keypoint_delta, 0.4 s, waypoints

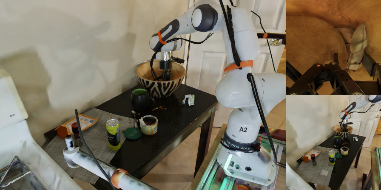R 135 711 1271, 4 95 -31, 13 -31 -94, 48. Camera 778, -1 52 86, 100 1 0

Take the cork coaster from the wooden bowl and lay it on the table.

R500501500500501504500499496
